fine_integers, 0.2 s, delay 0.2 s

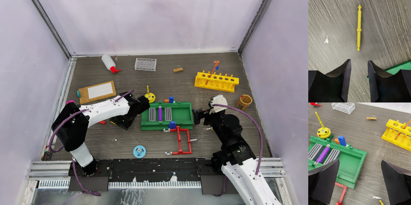R 225 -224 202, 93 34 -17, 34 -94 0, 79. L 210 147 73, 21 46 -86, 91 -41 1, 31. Camera -171 -29 950, 50 2 -87, -1 -100 -3
22460,-22421,20180,-22182,-3939,-18602,7862,21019,14692,7305,-23382,-15172,-6410,3076

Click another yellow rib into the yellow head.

22460,-22421,20171,-22194,-3940,-18593,7914,21159,15669,5287,-23290,-15093,-6476,3100
